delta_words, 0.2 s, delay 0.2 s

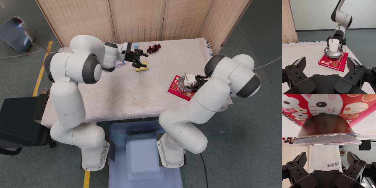R 362 1023 634, -86 30 42, -44 -2 -90, 85. L 39 876 717, 96 27 -10, -10 0 -99, 85. Camera 1116, 0 89 46, 100 0 0

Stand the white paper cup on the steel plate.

R right 82 up 39 near 39 ccw 1 close 1 L right 0 open 1
